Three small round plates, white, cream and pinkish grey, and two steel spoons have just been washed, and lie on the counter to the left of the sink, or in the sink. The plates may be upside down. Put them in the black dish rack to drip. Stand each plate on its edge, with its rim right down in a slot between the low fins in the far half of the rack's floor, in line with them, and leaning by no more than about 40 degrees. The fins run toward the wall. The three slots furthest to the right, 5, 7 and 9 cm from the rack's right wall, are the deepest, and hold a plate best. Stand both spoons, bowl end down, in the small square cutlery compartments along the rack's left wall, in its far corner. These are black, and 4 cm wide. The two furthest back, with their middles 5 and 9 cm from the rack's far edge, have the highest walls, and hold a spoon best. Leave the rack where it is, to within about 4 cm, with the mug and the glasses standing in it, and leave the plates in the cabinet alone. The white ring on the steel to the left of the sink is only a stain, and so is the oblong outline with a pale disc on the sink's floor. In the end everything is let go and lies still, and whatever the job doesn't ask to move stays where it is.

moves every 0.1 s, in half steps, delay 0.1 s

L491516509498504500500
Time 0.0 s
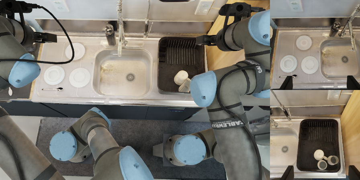C571 R572651347500589546600501497088 L415649352503588547600499496087

L467564530490514503500
L440630553481530508500
L425694565473544509500
L430734558469552510500
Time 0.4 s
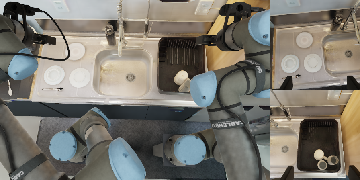C571 R572651347500589546600501497088 L408665358505592540599502484087

L448750540469554508500
L470738518470554505500
L488698499476546503500
L497628492484530500500
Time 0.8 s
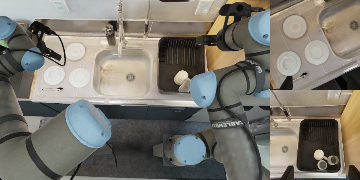C571 R572651347500589546600501497088 L399708365511598519588500452087

L501556494492512501500
L502512500
L502502502
hold
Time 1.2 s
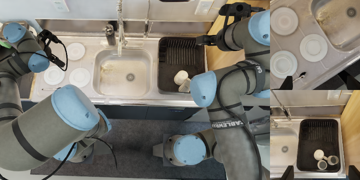C571 R572651347500589546600501497088 L399720364512599512583497444087

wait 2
L496510504500504500500
L484534514500514502500
L469572526499528506500
L458610533497540510500
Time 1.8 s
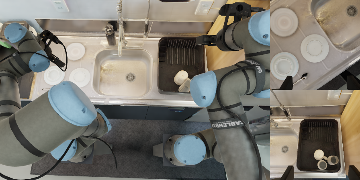C571 R572651347500589546600501497088 L397724366512599512580498439087

L454642536495548513500
L457662531495556513500
L464674522493558513500
L473676509493558511500
